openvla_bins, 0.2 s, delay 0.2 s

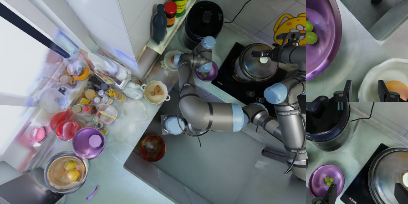R 597 -278 804, -4 -39 92, 100 -9 0, 88. L 284 -312 1126, -12 11 99, -96 23 -14, 43. Camera 1202, 0 -10 -100

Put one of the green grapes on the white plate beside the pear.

128 128 128 128 128 128 255 166 145 126 123 127 99 89
